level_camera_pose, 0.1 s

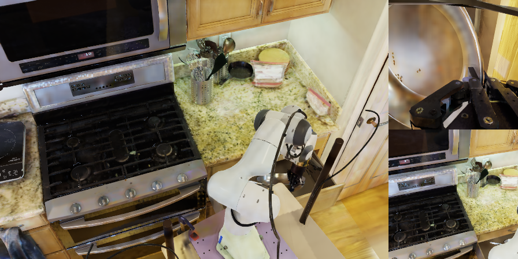R 506 1731 1059, -13 93 -35, 28 -31 -91, 8. Camera 1556, 0 76 65, 100 0 0
R626933515487593465528469409008

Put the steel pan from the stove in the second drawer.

R625948519486597478528482406000
